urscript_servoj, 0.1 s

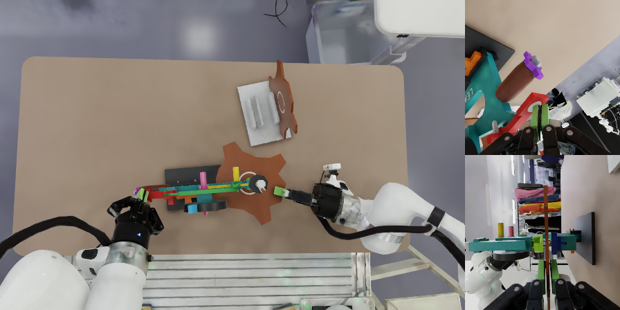R joints -82 61 79 -149 73 146 -68, 451 -171 112, 26 96 2, 0 2 -100, 5. L joints -50 -29 17 -151 60 145 142, 444 176 215, 65 0 -76, 46 80 39, 0. Camera 476 10 1020, 8 -6 -99, 0 -100 6
servoj([-1.4326, 1.0655, 1.3846, -2.5944, 1.2804, 2.5537, -1.1861]) # right
rq_move(240) # right
servoj([-0.8806, -0.5052, 0.3020, -2.6313, 1.0451, 2.5368, 2.4752]) # left
rq_move(255) # left

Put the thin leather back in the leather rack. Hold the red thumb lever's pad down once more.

servoj([-1.5272, 1.0188, 1.3776, -2.6300, 1.2003, 2.4833, -1.1286]) # right
rq_move(255) # right
